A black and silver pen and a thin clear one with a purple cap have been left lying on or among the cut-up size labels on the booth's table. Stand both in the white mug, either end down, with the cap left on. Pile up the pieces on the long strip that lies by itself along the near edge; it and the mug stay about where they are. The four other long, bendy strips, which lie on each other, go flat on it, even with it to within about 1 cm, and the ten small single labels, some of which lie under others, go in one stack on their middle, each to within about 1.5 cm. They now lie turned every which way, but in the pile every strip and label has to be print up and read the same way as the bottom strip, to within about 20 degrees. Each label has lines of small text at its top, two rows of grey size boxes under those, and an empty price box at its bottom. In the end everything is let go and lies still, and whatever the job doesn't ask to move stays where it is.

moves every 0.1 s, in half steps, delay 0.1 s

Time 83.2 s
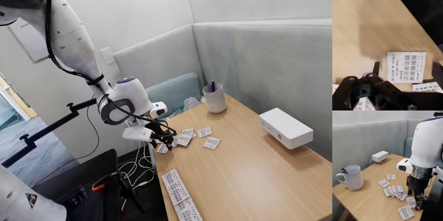C529 R446627389500600500413500549076e416461361

R500502500500500500464
R500502500500500500474
R500502500500500500484
R500502500500500500485
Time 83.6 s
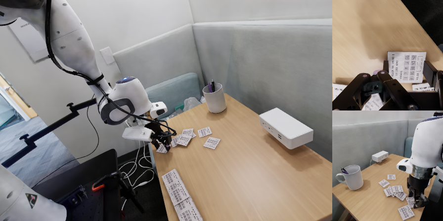C529 R446627389500600500413500549054e416460360

R502494499500500500485
R502484496
R510462471500488500490
R515440446500478500490
R526430409500462500490
R535428378500452500490
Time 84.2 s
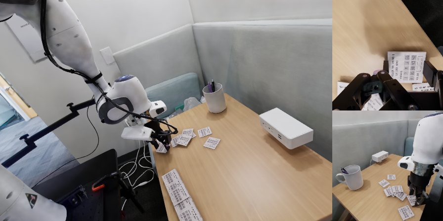C529 R447623384500600500409500542054e418456356

R537444359500446500490
R536462354500442500490
R531476358502440499490
R530486364503438500490
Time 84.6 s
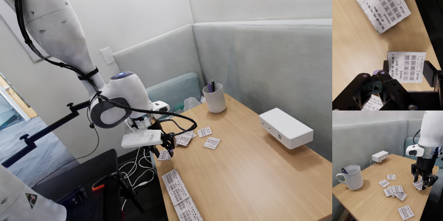C529 R453617365499600500402499519054e423450344

R529490368503438500490
R531492371504440499490
R532494378504442499490
R530496385504444499490
